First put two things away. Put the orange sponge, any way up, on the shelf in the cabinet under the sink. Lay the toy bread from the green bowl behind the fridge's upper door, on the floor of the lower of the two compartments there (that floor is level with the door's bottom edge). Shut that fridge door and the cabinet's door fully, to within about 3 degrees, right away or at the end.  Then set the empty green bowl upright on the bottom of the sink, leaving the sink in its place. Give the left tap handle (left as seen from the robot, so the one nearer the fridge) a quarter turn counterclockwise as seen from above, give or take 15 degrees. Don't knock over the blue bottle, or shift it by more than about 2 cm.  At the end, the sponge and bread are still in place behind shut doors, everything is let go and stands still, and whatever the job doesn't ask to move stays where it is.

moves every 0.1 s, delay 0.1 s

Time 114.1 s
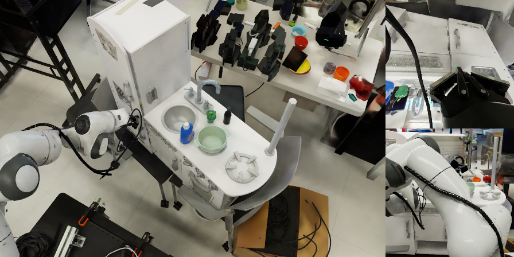C559 R438801436539572557417500556000e374698317

R501491512503497499500
R501492512502497499500
R502492511502497499500
R503493509
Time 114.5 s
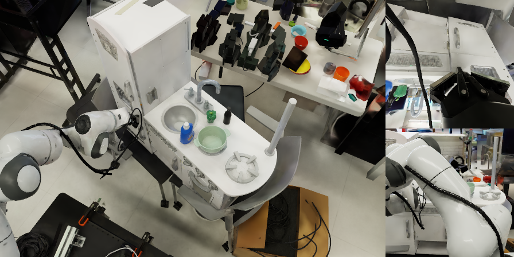C559 R438800438539572558417500555000e375698318

R502495506
R501497503
hold
hold
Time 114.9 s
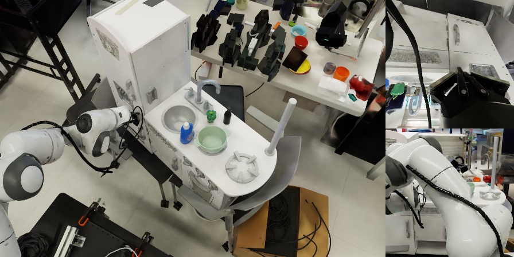C559 R439799439538571559416500554000e376697317

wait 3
R496493488
R491485476
R487479463
R487483462
R500476452493498503514
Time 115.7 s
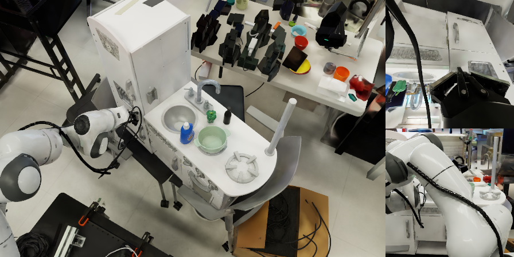C559 R437794436538569561415499553000e377693314

R516469445489496505507
R532462439485495507512
R539458435482494510500
R538457434482493511514
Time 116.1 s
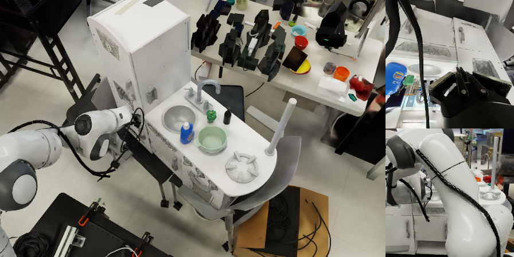C559 R444785427535574557414502550010e382682307

R534458435482491512509
R526468442483490510512
R521477451484489508505
R518485458485489506500
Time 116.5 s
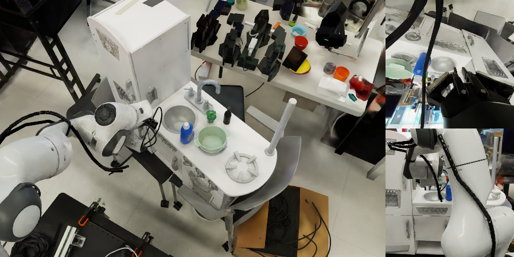C559 R461769410524586546409503541027e394669291

R508497471488492505500
R513499476487490504500
R519500478486487503500
R521500481487488502500
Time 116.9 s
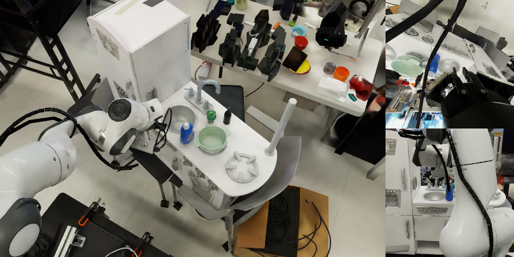C559 R467765402517591539405506530027e398666285

R528498481486486501500
R531500481485483500500
R534503484484480499500
R536506486483479499500
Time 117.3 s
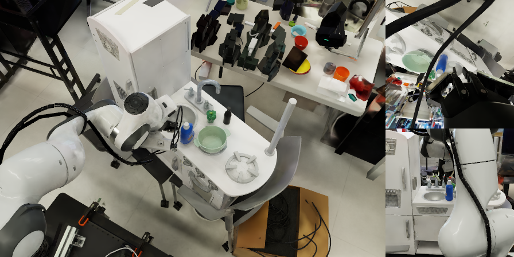C559 R477761395514594530401510512027e402666284

R537509489483479498500
R537510491483479498500
R539513493483478498500
R538514495484479498500
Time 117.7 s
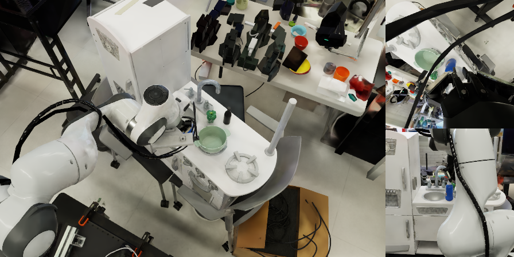C559 R490759390512597519402515487027e407670288

R529514499487485499500
R523520504490491500500
R517523508493495501500
R514524509494497501500
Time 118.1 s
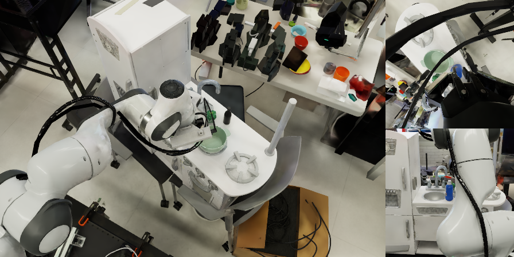C559 R499761389513598513405516472027e413675292

R512524508495499502500
R509521506496499502500
R506519506496500502500
R504517505496500502500
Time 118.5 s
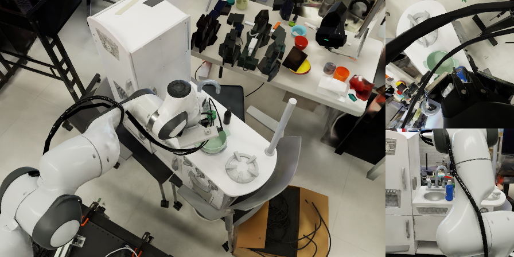C559 R504765390513598511406516470027e415679296

R502516505496500503500
R502516505497500503500
R502516505497500503500
R500515504497500503500
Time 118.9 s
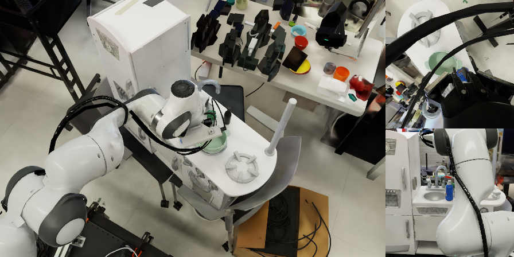C559 R506766391514598511406516469027e417681297

R496514504497501503500
R494512504497501503500
R493511503498501503500
R492511503498501503500
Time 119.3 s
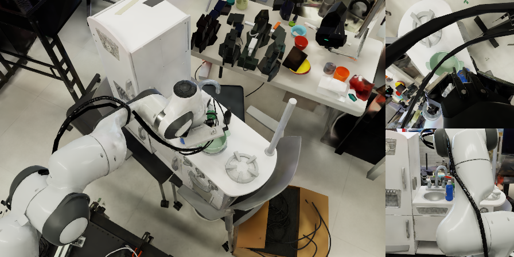C559 R508767392514599510407516468027e418683298

R492511502498501503500
R493510503498501503500
R495507503
R497503503
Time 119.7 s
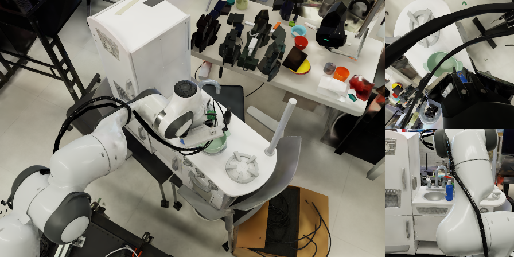C559 R506770392511599508406513468027e419684299

R498500502
hold
R500498499
R501499498
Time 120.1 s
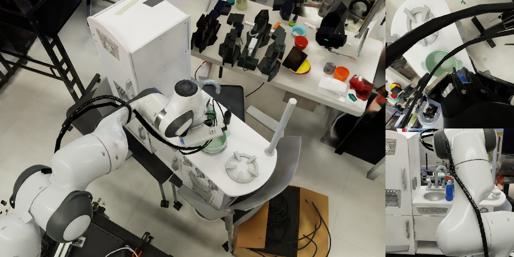C559 R506770393511599508406513468027e419685300

R501499498
hold
hold
hold
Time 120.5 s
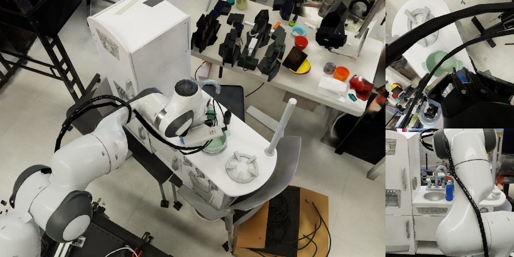C559 R506770392511599508406513469027e419685300

hold
R502501496500492501500
R505502492500484502500
R508502489499477503500
R510503488500474504500
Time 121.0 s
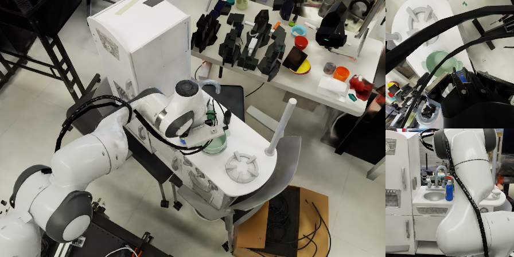C559 R507771391510599508410512459027e420685299

R510502489500473504500
R510501491501472504500
R510501492501471504500
R510502493501471505500
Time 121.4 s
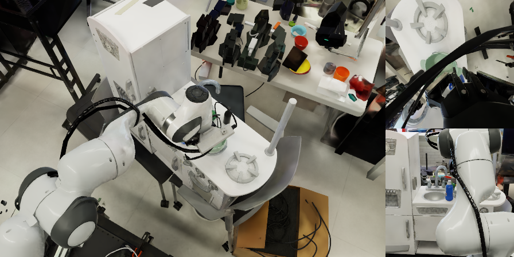C559 R510771386504600508423508437027e423685297

R509508495501475504500
R508513499501480503500
R506514501501484502500
R503514504501489502500
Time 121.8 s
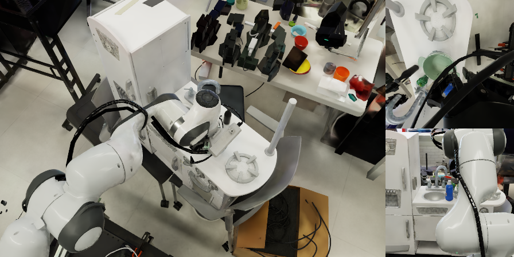C559 R512774383499600508437505422027e427687296

R502512505502493501500
R502510505502495501500
R502509505502497501500
R503509505503497500500
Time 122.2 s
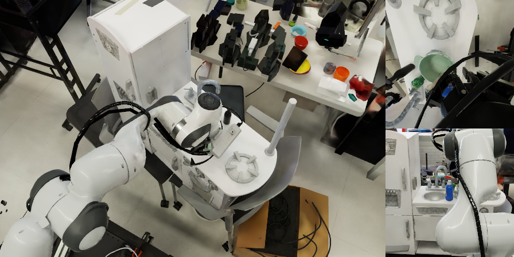C559 R511777383498600507440504420027e428689297

R504508506503497500500
R504506506503498500500
R505504506503498500500
R505502506503498499500
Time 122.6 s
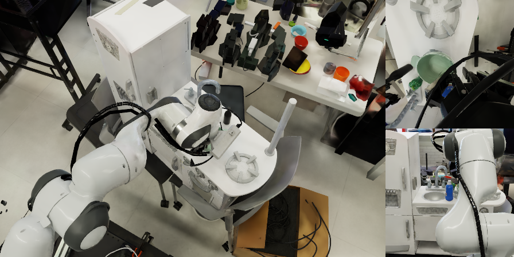C559 R511779383497600506440503420027e428689297

R505501506503498499500
R505501506503498499473
R505501506503498499473
R506501505503498499476
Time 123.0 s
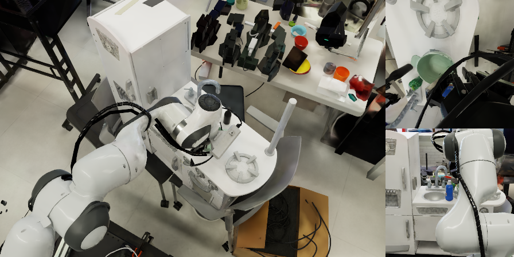C559 R511779384497600507441503420019e428690297

R505501503502498499487
R503501501
hold
hold
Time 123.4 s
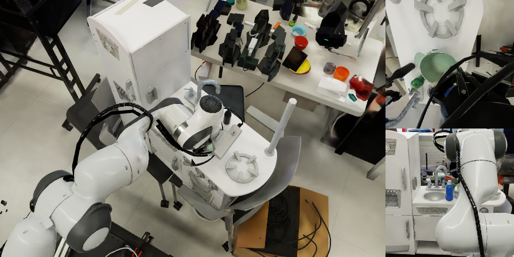C559 R512779385497600509442506419004e429690297

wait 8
R499488499
R499475499
R499453498
R497434496
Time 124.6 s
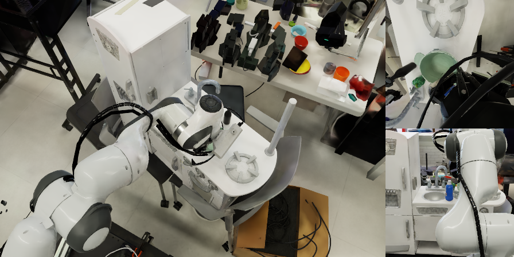C559 R513776386498599510443507418004e429689296

R496420492
R495415489
R496438489498502502496
R498463489498503502496
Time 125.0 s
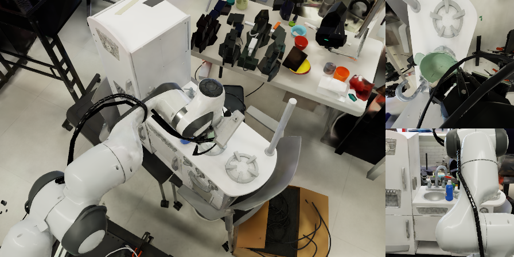C559 R513757386498599511444508417004e428687295

R499485491497503502496
R498496492497503502496
R498497494497503501496
R498496494498502501496
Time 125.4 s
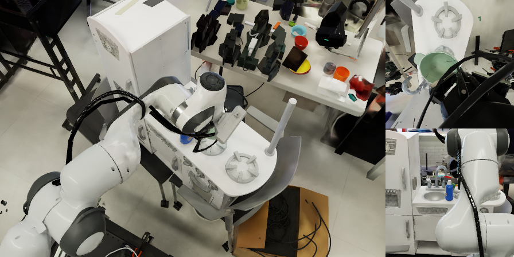C559 R512752385498599510443507418004e428686294

R499495496
R499495497
R500497498
hold
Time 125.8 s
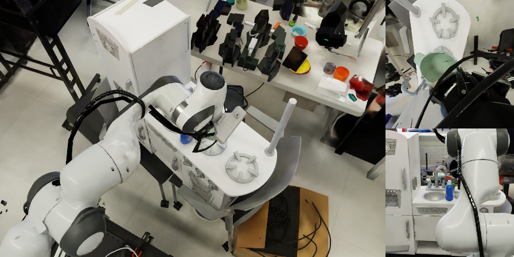C559 R512751384497600509442506419004e428686294

hold
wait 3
R489500511501505500496
R480500523502510500496
R471499533503514500496
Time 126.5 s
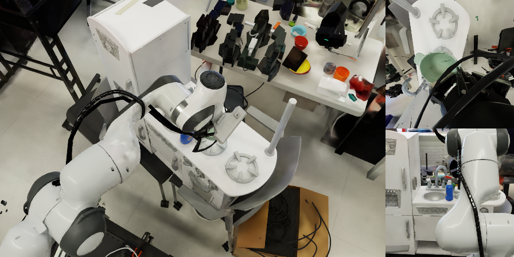C559 R511751385497600509439505421004e427686294

R476499529503510499496
R475500531504511499496
R476500531505513499496
R473501534506515499496
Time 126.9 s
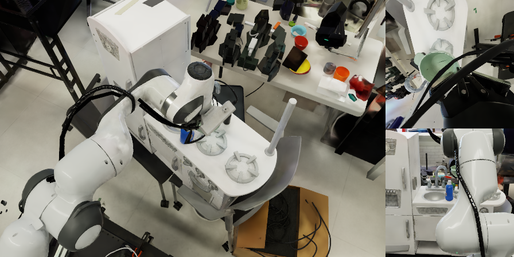C559 R503750393498599510431506428004e425686297

R478502527505512499496
R475502528505512499496
R474501529505514500496
R471500533506516500496
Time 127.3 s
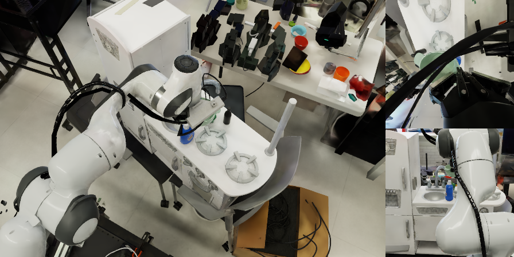C559 R495750403500599514421509439004e421686299

R477501525505512499496
R476501527505512499496
R476502529505513499496
R473502533506515499496
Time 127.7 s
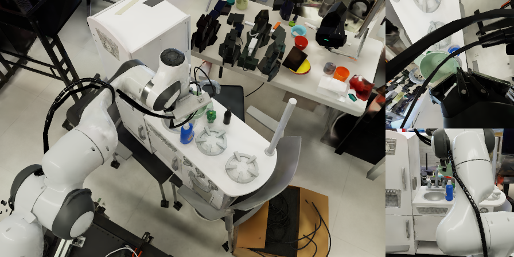C559 R487749412502599517414510450004e418686301

R480502526505512499496
R480505527504512499496
R480508529504514499496
R478509534505516498496
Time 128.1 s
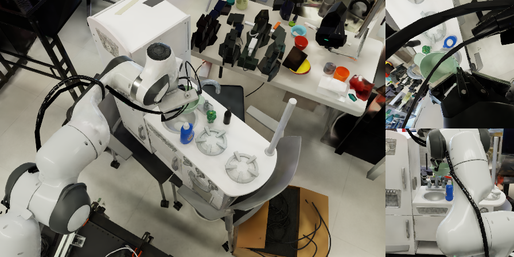C559 R478750420503598519408511462004e414687304

R485507528504511498496
R490519523502508498496
R498530518500506499496
R502540516499506499496
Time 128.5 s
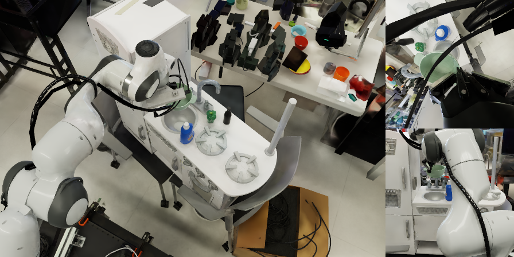C559 R472753426504598520405510471004e412689307

R504547515499504499496
R504549514499502499496
R504549513498501499496
R504534512
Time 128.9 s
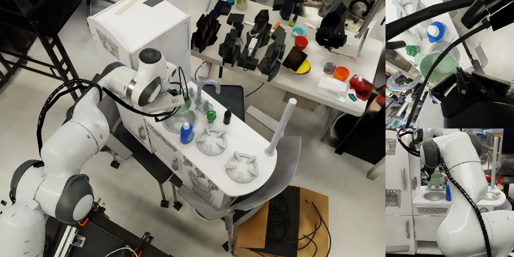C559 R471767427503599516404507474004e413694310

R504533512500501499496
R504535511500500499496
R505541511499500500496
R505532511
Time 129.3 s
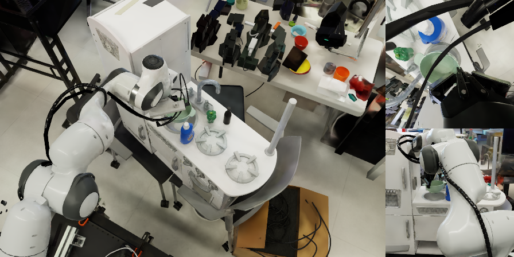C559 R471778428502599512404506474004e414701314

R505533511
R505530510501501500496
R504528510
R504523510
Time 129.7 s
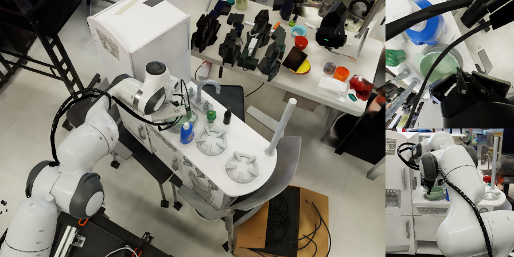C559 R472790428502600509404504474004e416708316

R504520510
R503516510
R503514510
R503512509
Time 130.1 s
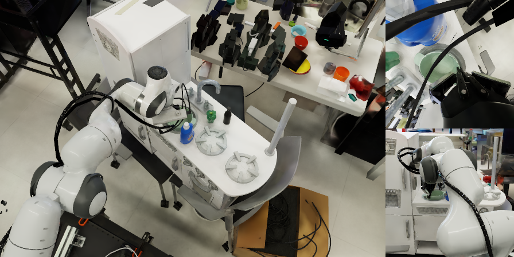C559 R472795428502600509404504474004e416711317

R503511509
R503511509
R502511509
R501511508
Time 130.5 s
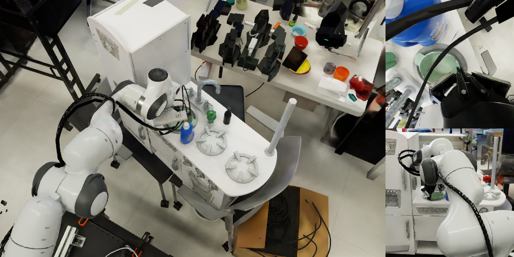C559 R473798429502600509404504474004e417713318

R500509508
R500507507
R499505507
R499504507
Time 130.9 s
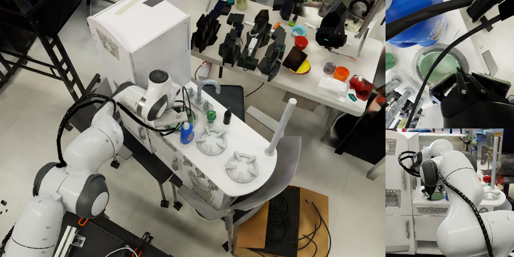C559 R473799429502600509404505474004e417713318

R499503507
R499503507
R499503506
R500502504
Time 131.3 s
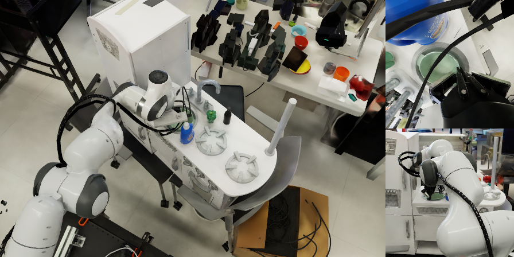C559 R473800430503599511404505474004e417714318

R500500503
hold
hold
hold
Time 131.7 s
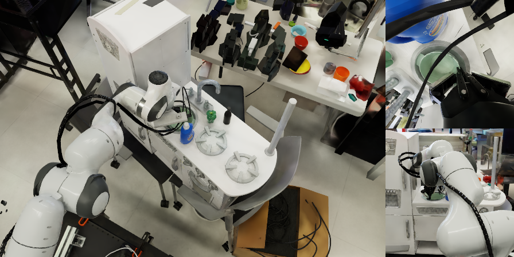C559 R473800431502599512403505474004e417714318

hold
hold
hold
R501500499499499500514
R502500499
